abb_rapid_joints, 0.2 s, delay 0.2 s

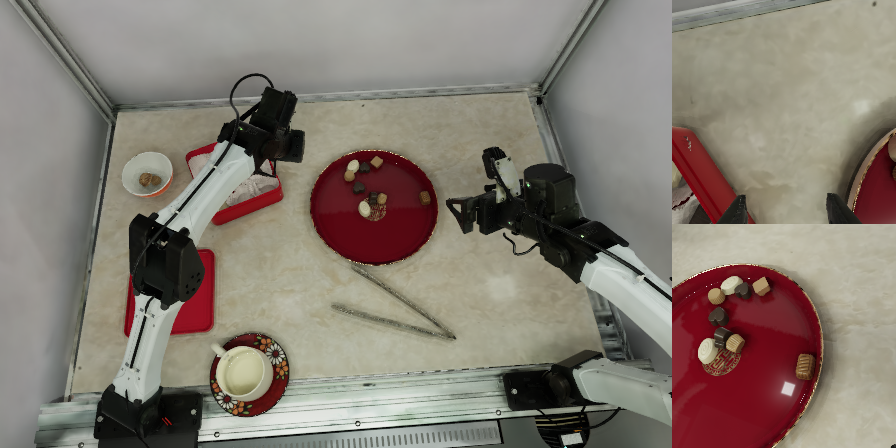R joints 19 74 50 -15 -10 7, 351 -248 183, 66 40 -63, 36 -91 -20, 90. L joints -30 143 134 -47 -5 -15, 545 109 109, 53 -20 -83, -25 -97 7, 42. Camera -10 37 927, 40 -2 -92, -6 -100 0
T_ROB_R: MoveAbsJ [18.8,74.2,49.6,-15.3,-9.6,7.2], vmax, fine, tool0;
T_ROB_R: g_MoveTo 90.2;
T_ROB_L: MoveAbsJ [-29.9,142.9,133.8,-46.8,-4.9,-15.0], vmax, fine, tool0;
T_ROB_L: g_MoveTo 41.8;

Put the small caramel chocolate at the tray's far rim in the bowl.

T_ROB_L: MoveAbsJ [-38.0,141.8,131.2,-42.1,-13.6,-31.8], vmax, fine, tool0;
T_ROB_L: g_MoveTo 41.5;
